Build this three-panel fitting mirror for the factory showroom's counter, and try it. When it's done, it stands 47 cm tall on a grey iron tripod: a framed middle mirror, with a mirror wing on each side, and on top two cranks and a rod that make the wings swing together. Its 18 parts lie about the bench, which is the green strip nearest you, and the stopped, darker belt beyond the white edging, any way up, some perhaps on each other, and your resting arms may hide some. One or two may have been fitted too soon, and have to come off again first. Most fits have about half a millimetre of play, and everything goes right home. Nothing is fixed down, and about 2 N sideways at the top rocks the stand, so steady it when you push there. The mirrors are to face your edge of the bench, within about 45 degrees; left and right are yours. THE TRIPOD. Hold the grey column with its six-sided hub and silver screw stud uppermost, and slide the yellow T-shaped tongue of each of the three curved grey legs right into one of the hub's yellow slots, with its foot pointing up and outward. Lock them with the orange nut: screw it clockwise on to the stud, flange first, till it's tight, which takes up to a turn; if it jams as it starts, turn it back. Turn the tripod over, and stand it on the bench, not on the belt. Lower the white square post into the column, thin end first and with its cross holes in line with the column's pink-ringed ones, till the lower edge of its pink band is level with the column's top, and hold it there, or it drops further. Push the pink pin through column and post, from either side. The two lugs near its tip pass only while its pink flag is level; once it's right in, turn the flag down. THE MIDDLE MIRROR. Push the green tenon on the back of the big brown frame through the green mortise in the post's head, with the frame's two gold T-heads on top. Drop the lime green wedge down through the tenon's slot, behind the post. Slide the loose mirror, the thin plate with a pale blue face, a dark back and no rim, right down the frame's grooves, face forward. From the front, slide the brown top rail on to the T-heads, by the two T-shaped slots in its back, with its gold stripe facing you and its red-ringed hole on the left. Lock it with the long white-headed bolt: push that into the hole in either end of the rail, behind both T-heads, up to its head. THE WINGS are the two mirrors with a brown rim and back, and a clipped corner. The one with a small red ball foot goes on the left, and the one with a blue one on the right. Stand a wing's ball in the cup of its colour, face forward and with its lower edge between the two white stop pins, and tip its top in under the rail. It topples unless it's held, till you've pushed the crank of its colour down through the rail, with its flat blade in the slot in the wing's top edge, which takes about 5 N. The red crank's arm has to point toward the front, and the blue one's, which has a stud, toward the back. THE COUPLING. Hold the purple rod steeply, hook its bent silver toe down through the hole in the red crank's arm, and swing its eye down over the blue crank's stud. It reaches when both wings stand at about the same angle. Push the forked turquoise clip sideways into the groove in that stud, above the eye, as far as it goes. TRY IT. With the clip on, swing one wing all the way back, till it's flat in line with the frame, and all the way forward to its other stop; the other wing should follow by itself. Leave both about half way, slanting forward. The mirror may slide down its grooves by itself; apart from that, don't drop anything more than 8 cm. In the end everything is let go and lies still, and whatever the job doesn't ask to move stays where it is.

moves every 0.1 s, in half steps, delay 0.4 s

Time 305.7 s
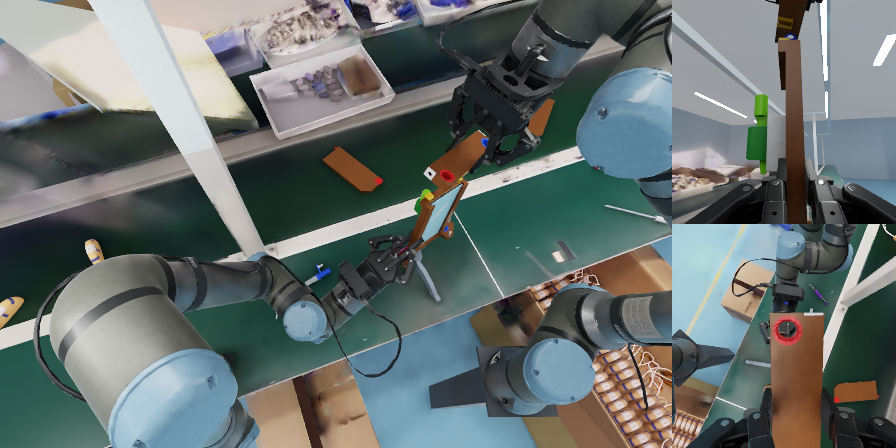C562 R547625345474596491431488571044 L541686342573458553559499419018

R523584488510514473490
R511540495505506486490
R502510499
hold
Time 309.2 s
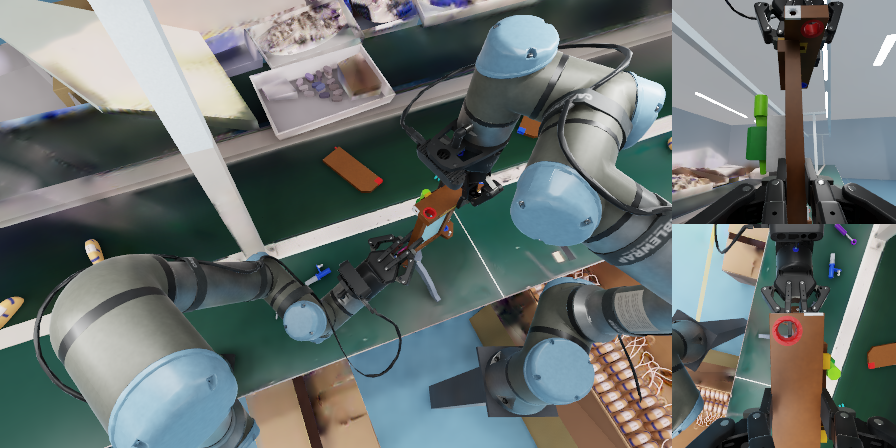C562 R549652345499600499441500581044 L541686342573458554559499419018

R495500506
R495500506
R496500505
R495500506
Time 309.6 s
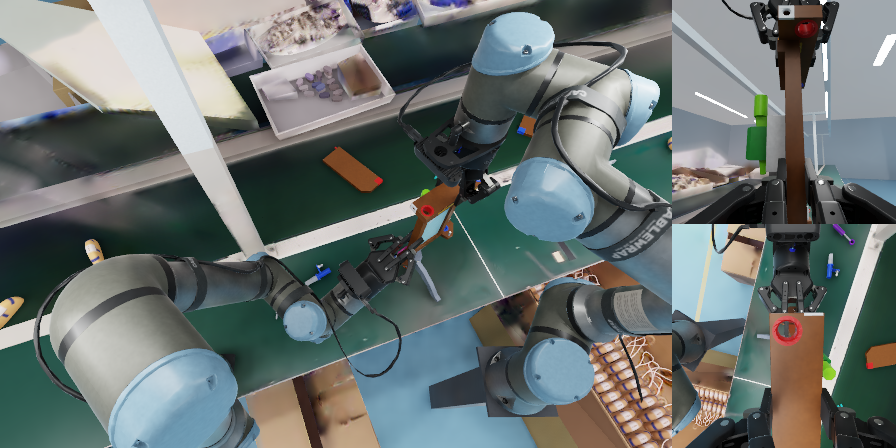C562 R548652346499600499441500581044 L541686342573458553559499419018

R495500506
R495500506
R496500505
R496500505
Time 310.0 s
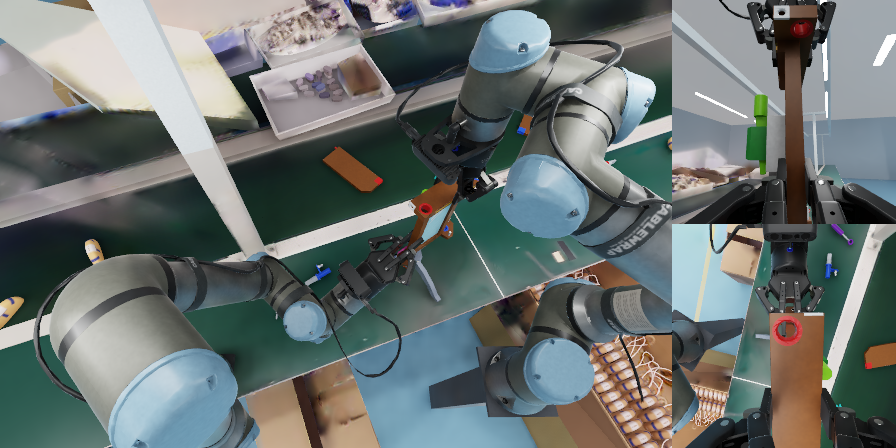C562 R548652347499600499441500581044 L541686342573458553559499419018

R496500505
R495500506
R496500505
R495500504
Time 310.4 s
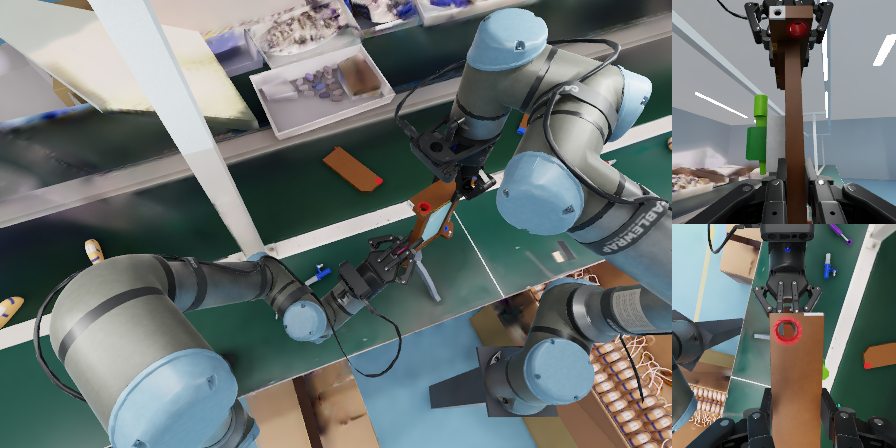C562 R547652348499600499441500581044 L541686342573458553559499419018

R497500502
hold
hold
hold
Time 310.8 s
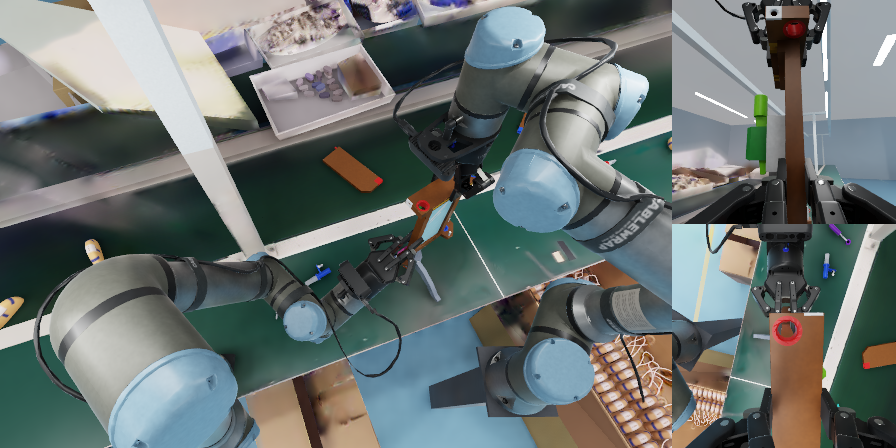C562 R547652349499600499441500581044 L541686342573458553559499419018

R498500501501500502514
R498500501501500502514
R500500500500500500514
R500498500500500500509
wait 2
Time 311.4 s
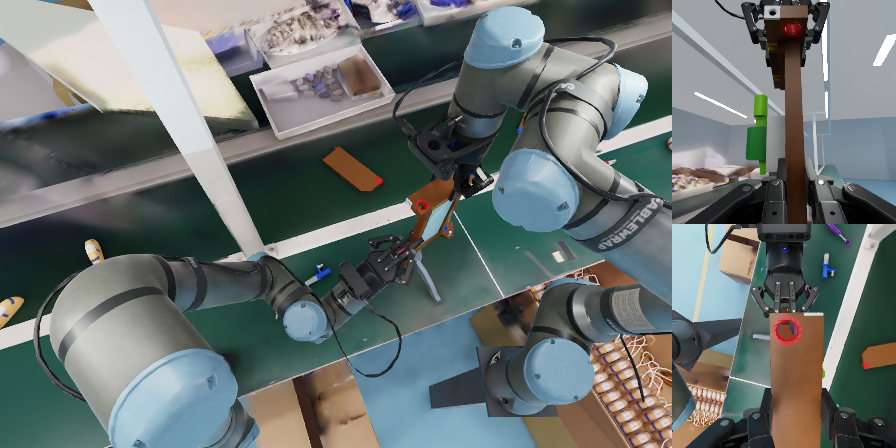C562 R547652349499600500441500581048 L541686342573458553559499419018

hold
hold
hold
hold
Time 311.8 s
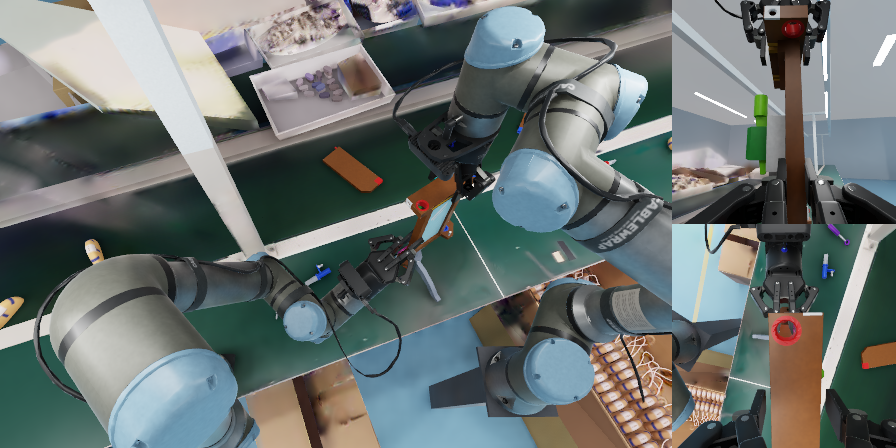C562 R547652349499600499441500581057 L541686342573458553559499419018

hold
R500488500
R500476500
R500466500
R500472500
R500478500499500498530
R500484500499500498530
R500490500500500500530
R500496500500500500517
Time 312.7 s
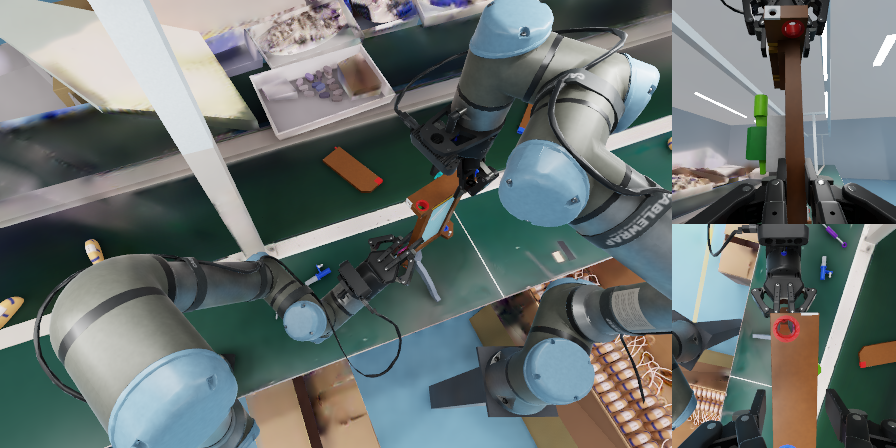C562 R547647349499600500441499581057 L541686342573458553559499419018

hold
hold
hold
hold
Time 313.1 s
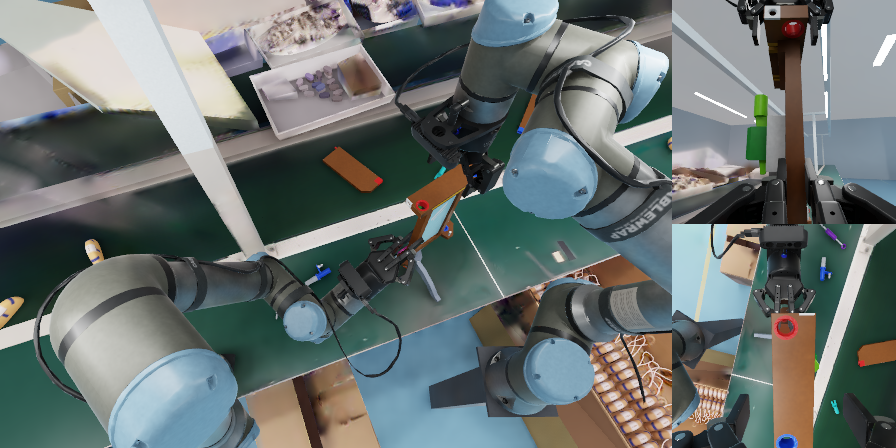C562 R547645349499600500441500581087 L541686342573458553559499419018

R511498509500506500500
R542492534501518502500
R589484564502534503500
R635476587504548505500
R673470592506558505500
R695468581506564505500
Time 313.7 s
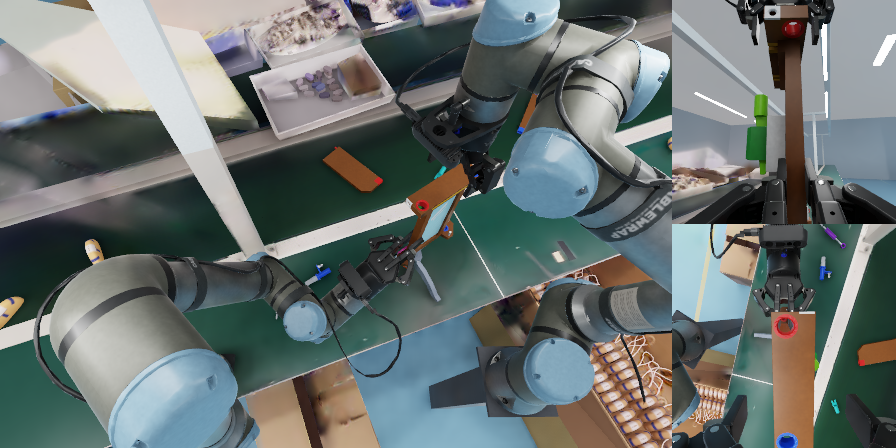C562 R549644351499600500444500583087 L541686342573458553559499419018

R701468562506564505500
R687470539506558505500
R654476521505546504500
R600484509504530502500
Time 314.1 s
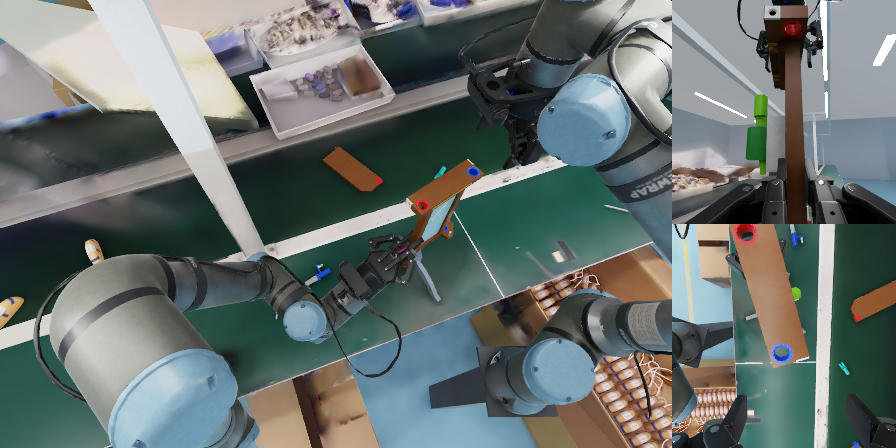C562 R577640366496600503474496597087 L541686342573458553559499419018

R546490501503514500500
R510498500
hold
hold
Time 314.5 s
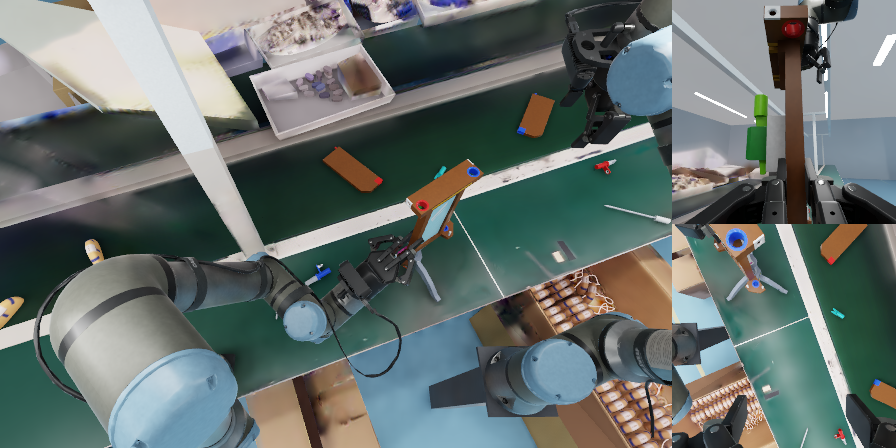C562 R606635371496600508505492600087 L541686342573458553559499419018

hold
R503504508
R516516528497502502500
R534536560492504503500
R560558592490506507500
R589580616490508507500
R629604629491510511500
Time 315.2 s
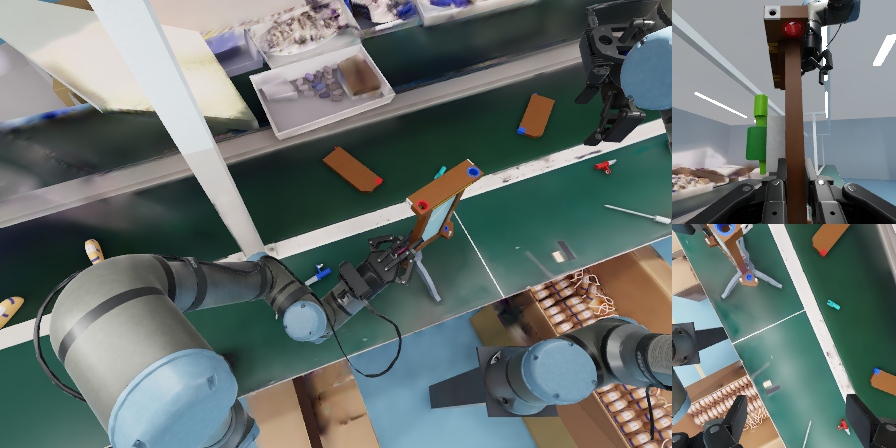C562 R608636373496600508507492599087 L541686342573458553559499419018

R667630631491510514500
R707656621491512519500
R742680598494512519500
R666622555497510512500
